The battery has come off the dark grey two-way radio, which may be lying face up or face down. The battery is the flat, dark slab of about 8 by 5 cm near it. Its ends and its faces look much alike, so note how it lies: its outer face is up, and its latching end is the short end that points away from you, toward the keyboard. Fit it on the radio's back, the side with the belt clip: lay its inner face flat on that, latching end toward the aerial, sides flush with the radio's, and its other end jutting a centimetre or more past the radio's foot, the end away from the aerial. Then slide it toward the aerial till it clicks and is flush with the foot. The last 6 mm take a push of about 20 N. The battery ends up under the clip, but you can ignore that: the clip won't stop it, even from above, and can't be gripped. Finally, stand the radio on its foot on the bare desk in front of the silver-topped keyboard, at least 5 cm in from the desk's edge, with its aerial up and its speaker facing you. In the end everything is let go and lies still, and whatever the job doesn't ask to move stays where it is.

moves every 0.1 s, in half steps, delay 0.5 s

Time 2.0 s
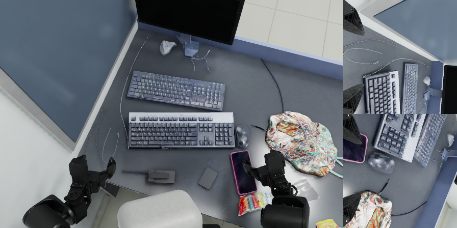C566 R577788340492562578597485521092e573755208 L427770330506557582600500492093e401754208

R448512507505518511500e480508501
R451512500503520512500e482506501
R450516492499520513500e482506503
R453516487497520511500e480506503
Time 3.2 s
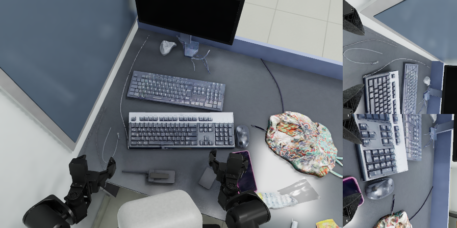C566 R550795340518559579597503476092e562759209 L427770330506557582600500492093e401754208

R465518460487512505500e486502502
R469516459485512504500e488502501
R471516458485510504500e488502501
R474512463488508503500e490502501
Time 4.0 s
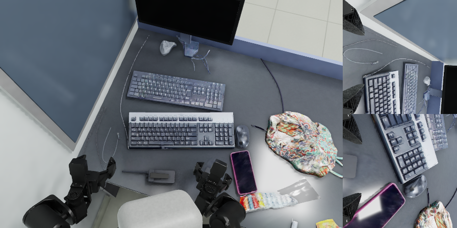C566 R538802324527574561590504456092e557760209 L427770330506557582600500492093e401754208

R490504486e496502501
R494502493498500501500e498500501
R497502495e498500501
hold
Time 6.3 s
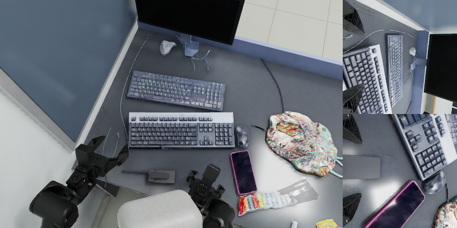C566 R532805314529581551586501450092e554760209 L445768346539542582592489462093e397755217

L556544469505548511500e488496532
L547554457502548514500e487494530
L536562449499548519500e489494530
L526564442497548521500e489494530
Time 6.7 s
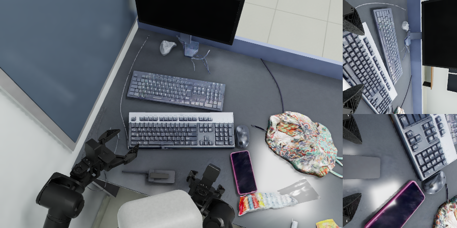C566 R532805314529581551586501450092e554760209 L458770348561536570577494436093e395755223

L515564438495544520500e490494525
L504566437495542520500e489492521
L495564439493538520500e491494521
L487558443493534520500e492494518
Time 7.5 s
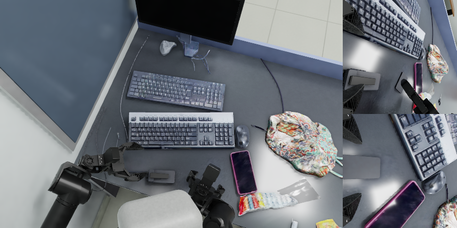C566 R532805314529581551586501450092e554760209 L472792327582554518518504402093e390753234

L496508493e499498502
L498502501
hold
hold
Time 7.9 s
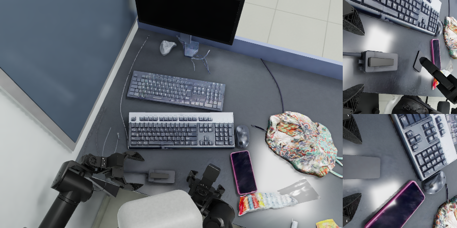C566 R532805314529581551586501450092e554760209 L469802317576565499498500400093e389752237

hold
hold
R501504502500500500494 L506506500500500500494
R499508502500500500494 L511510501500500500494
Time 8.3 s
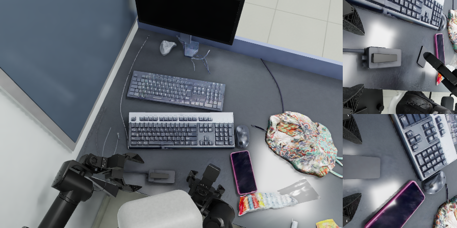C566 R532805314529581551586501450092e554760209 L468803316576565497496500400093e389752237

R499512502500500500494 L515510502500500500494
R499510502e518502512 L513508503
R499508502500500500493e522502515 L511508501500498500493
R501508504499500498494 L509508502500498500494
R499508504499500498495 L511508501500500500495
R501506504 L511508501
R501506502 L509506502
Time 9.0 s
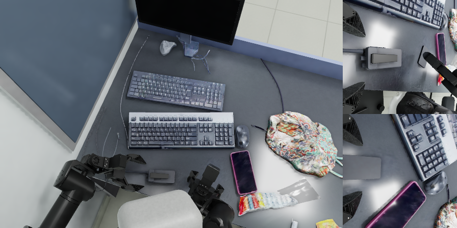C566 R532807315529581550586501449086e555760209 L470805316575566496495500400086e390752238

R501506502e517500508 L509506502
R501504502e519500510 L507504502
R501504504500500500489 L507502502500500500490
R501504504500500500489 L507504502500498500490
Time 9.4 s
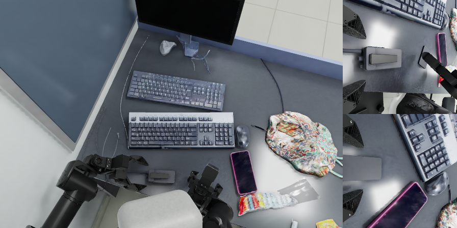C566 R532808315529581550586500450081e557760211 L472806316575566497496500400080e391753238

R501504502500500500491 L506504500500498500492
R501504502 L506504498
R501506502 L508506498
R501506502 L508506500
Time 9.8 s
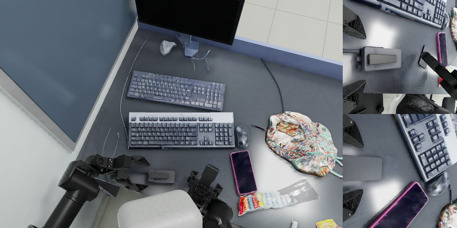C566 R532809315529581550586500449080e559760212 L473807316575566496496500400079e392753239

R502506501 L506506500
R502504501e514500507 L506504500
R502504501e514500507 L506504500
R501504502500498500492 L506502500501500498492
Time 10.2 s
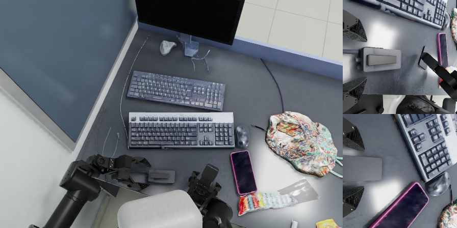C566 R532809315529581550586500449070e559760212 L473808317575566497496500400070e392754239

R501504502500500500492 L504502501501500498492
R502502501500500500460 L504502501500500500460
R503502503500500500460 L502502501500500500460
R501502504500500500460 L502500501500500500460
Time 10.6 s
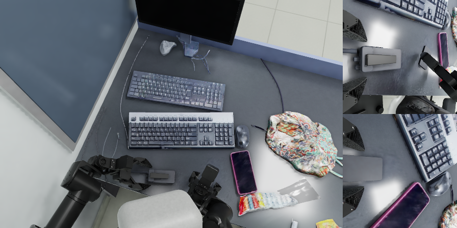C566 R532810315529581550586500449070e560760212 L474809316575566497496499400070e393754239

R503500503502500499460 L502500499500500500460
R502500501500500500460 L502500499500500500460
R501502498500500500460 L502500499500500500460
hold
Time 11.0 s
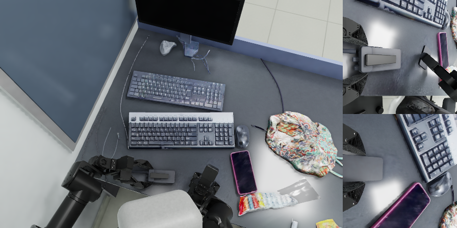C566 R532811315529582550586500450051e561760213 L475810316575566497496500400052e393754239

hold
hold
hold
R496486501504494499490 L503482503
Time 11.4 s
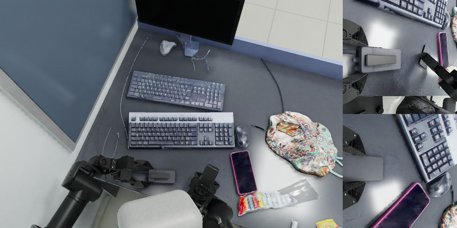C566 R532811315529581550586500450051e561760213 L475810316575566497496500400052e393754239

R492470500506488500490 L504462509502502501490
R486462504513480503490 L509456518509506502490
R483462505519472503490 L510462524514508505490
R484468500519468501490 L512474522512510505490
R481474499516468500490 L514478523511512503490
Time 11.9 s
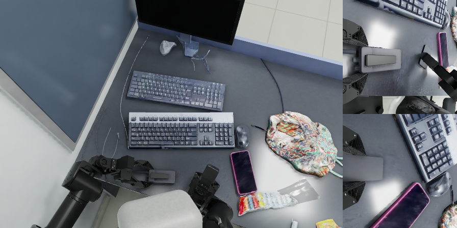C566 R532810315529581551587501450051e562760212 L475809316575566497496500400052e394754240

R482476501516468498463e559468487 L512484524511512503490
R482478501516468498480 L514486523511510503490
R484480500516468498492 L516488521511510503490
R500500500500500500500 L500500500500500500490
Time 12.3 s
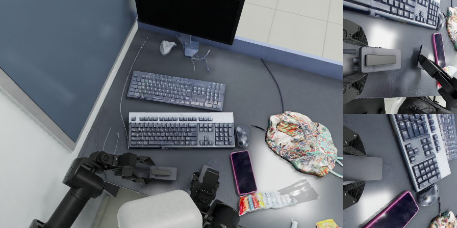C566 R529804316518575563594506465044e571756210 L477803319573568498492505400052e393754243

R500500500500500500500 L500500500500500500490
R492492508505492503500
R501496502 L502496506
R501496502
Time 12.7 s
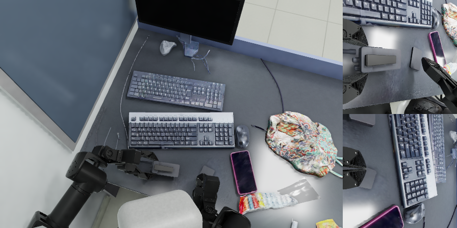C566 R525798317500566575599508492000e583750208 L480800324571571498483513402052e394753248

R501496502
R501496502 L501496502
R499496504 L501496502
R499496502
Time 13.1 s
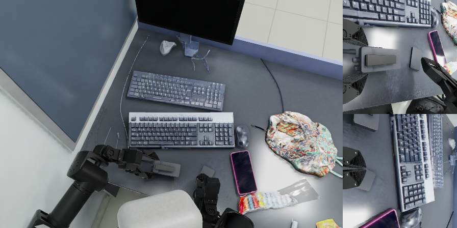C566 R525799317500566575599508493000e586748208 L480800324571571497483513402052e395753249

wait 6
R502500499500502500540
R502500499500502500540
R504504501496508499540
R506508500491516498540
R505508505491518498540
R505508503490518501531
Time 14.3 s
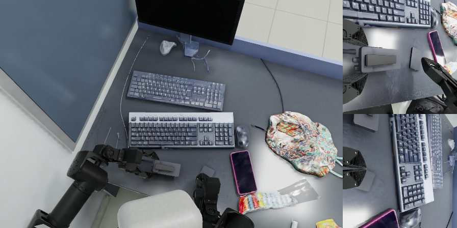C566 R525798317500566575599509492006e585749208 L480800324571571498483513402052e395753249

R504510501490516501517
R505508505492514500506
R503506503496508499500
R504504501496508499500
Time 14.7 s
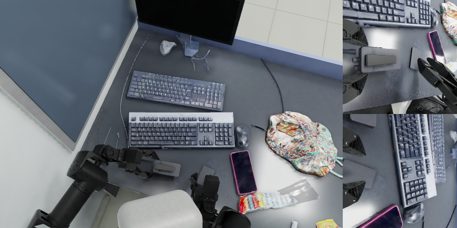C566 R526799317506569572599507485055e581751209 L480800324571571498483513402052e395753249

R506508498493510498500
R502506501494512500500e463514501
R505506503496512499500e463512499
R505508503496510499500
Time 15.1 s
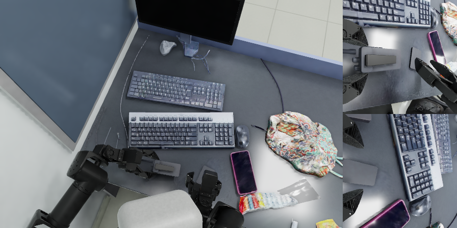C566 R527801317513573567596506474079e573755210 L480800324571571498483513402052e395753249

R506508500494510500500
R504506501494508500500
R502506501496508499500
R504506501496508499500
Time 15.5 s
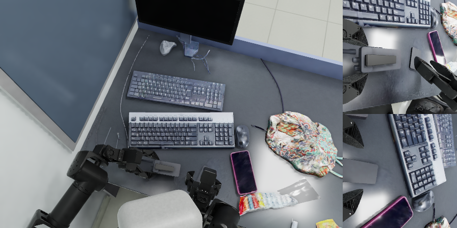C566 R528801317519576563594504467079e568757211 L480800324571571498483513402052e395753249

R504508499496508499500
R502508501496508499500
R502508501496508501500
R502504501
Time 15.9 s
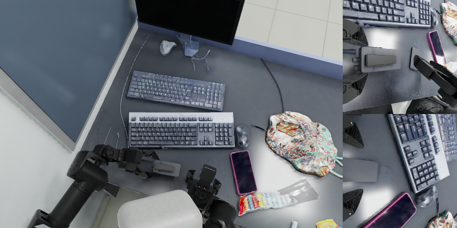C566 R528802317523578559592502461079e563759212 L480800324571571498483513402052e395753249

R502504499
hold
hold
hold
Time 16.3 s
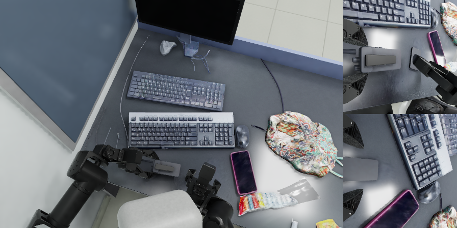C566 R529804318526579555590501456079e559760213 L480800324571571498483513402052e395753249

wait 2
R502506499
R502510499
R499512498499498498500
R499512498
R498510499
R499510498
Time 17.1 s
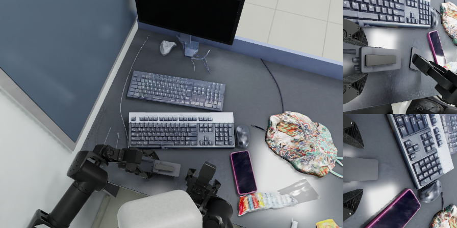C566 R529804318527580554589501454079e559761213 L480800324571571498483513402052e395753249

R499510498e517498502
R499510498e517498504
R499508498500496500500
R498506499
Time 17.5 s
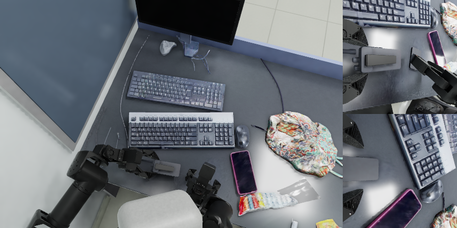C566 R530806318527579554589500455079e559760213 L480800324571571498483513402052e395753249

R499506498
R499506498498500501490
R499508498498500501490
R500506500500500500492
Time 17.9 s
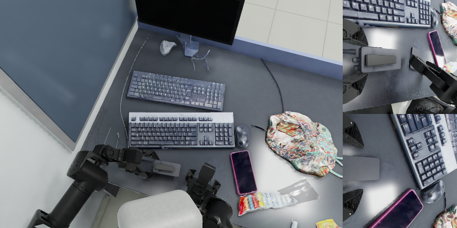C566 R530808318527579555589500455079e561760214 L480800324571571498483513402052e395753249

R500506500
R498508501
R498508499
R498506499500498500492
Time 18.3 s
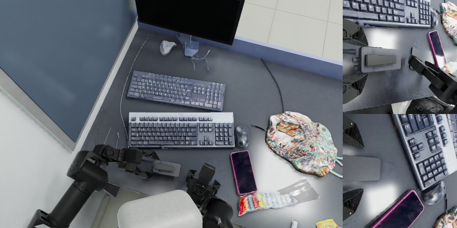C566 R530809317527580554590500456075e562760214 L480800324571571498483513402052e395753249

R498504499500498500492
R499504498500500500460
R499504498500500500460
R499504498500498500460
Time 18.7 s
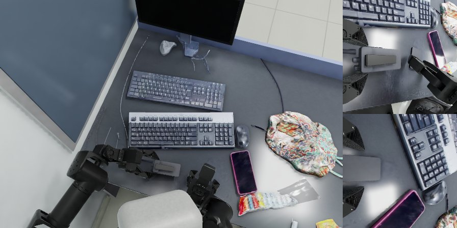C566 R530810318527579554590500455070e561760214 L480800324571571498483513402052e395753249

R497504497498498501460
R497504497498498501460
R499504496498500501460
R499504496
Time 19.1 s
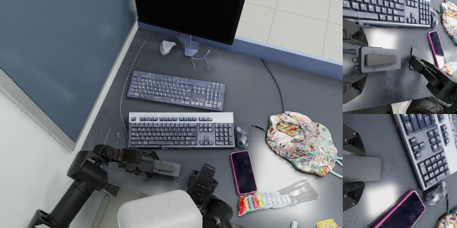C566 R530810318527579555590500455053e562760214 L480800324571571498483513402052e395753249

R499504496
R499504496
R499504496
R497492497502496501490 L501500502
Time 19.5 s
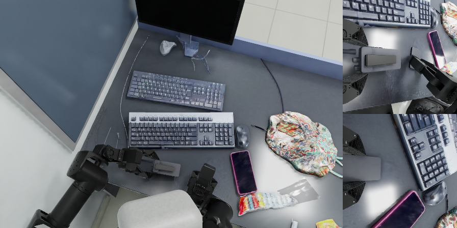C566 R530810318527579555590500456050e562760213 L480800324571571498483513402052e395753249

R495480497505490503490 L503500505502502499490
R496470499507488502490 L503500505
R495466503513484501490 L506502507502502501490
R490466503517480502490 L509500510503504503490
R492472500515480502490 L509500510503504503490
R489474499515476502490 L509500512504504501490
R488472501519470501490 L511500512507506502490
R485472500518468499490 L512500515507508502490
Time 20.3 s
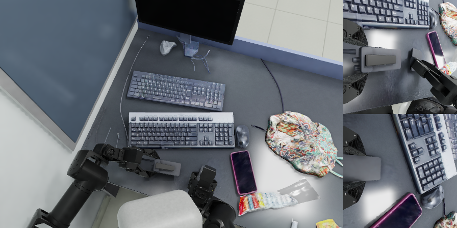C566 R528807317521578559593503462050e566758212 L481799325571570498482515403052e395753250

R485474498518468499490 L516498514507508502490
R484476500518466497490 L514500513507508502490
R485480498517466495490 L516498512507510502490
R484478500517466494490 L514500513507510502490
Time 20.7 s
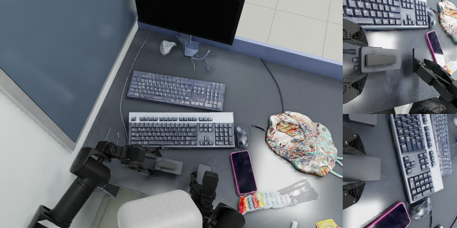C566 R525801318506569572598509482050e579752209 L483799328569572498478518404052e397753253

R483480498516466492490 L516498512507510502490
R482480503516466490490 L515500511507512502490
R482484503513466488490 L517498510509514502490
R491488504509480494490 L508500506504508501490
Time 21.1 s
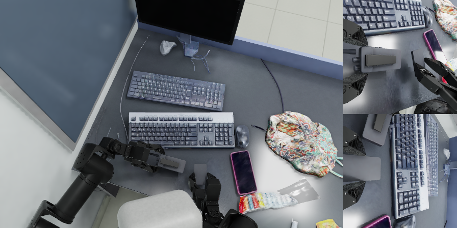C566 R522796318489559580599509508050e592743210 L486798330569573497472523407052e398753257

R493488506508482492490 L508500506504508501490
R487488505509476487490 L512500505506510500490
R489488507510480489490 L512500505504508501490
R487486507508482490490 L509500504504508501490
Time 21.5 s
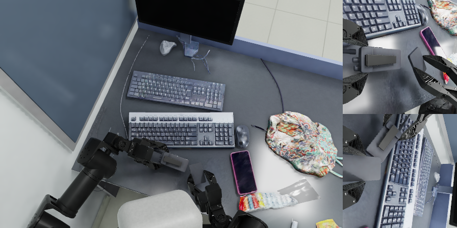C566 R519794318474553581595501530050e601737213 L489797332568574496465527410052e400752261

R487490505507480488490 L509500504507510502490
R486484508509480487490 L509500504505510503490
R487488507507482488490 L511500503504510501490
R487488507507484488490 L509500504504508501490
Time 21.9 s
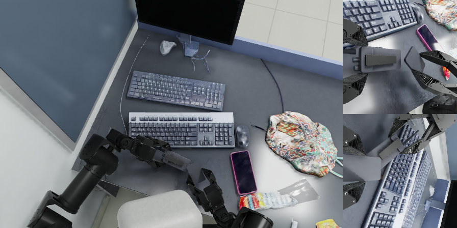C566 R517792318465551579589492545050e606732219 L492796334567574494458531414052e402751264

R487490507507484488490 L509500502504508501490
R487490505506486490490 L506500500504508501490
R489490507506488490490 L506500500504506501490
R489492507506488490490 L504502501502506501490
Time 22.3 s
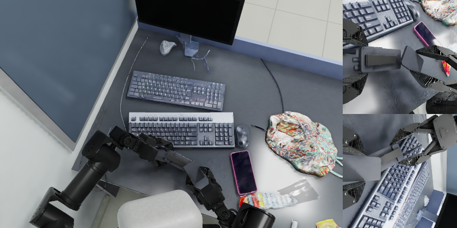C566 R515792319459552575581482556050e609731223 L494796334566575492452534419052e403750267

R491492506504490491490 L506500500502506501490
R491492506504490491490 L506500500502506499490
R489490507504490493490 L506500500502506499490
R491492506504492493490 L502502501502504501490
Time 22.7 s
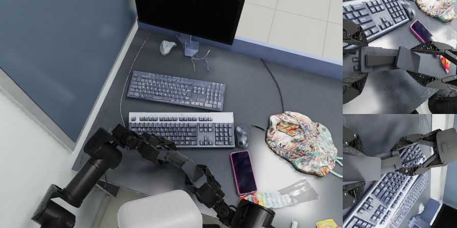C566 R513791320457553573574475562050e609730227 L495795334566575491448536422052e404749269

R493494506504494493490 L504502501502504501490
R493494504503494495490
R491496504503494497490 L502502499500504500490
R493496506503496495490 L502502499502504499490
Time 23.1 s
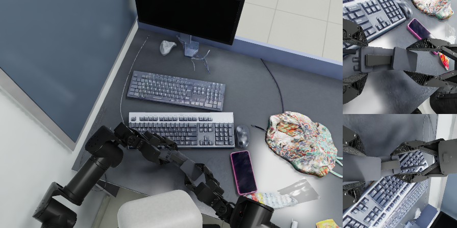C566 R512792320456555571568468566050e609730230 L497795334565575490445538426052e405749271

R495500505503496495490 L502500501502504499490
R491496506503494497490 L502502499
R495496503 L502502499
R499496504
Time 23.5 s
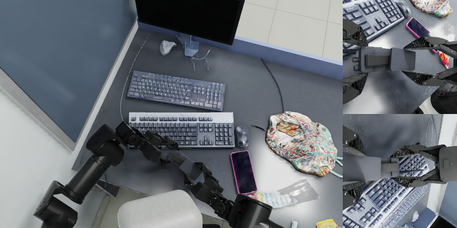C566 R511792321456556570563464569050e609731232 L497795335565576489442538428052e406749272

R499496502
R499496502
R499496502
hold
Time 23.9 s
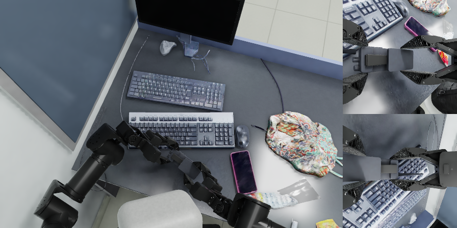C566 R511792322455557569560462570050e609732233 L498795335564576488441539430052e406748272

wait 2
R495502503
R492504508499500498490
R492506508
R494504510
R500508506
R500510506
R499506504
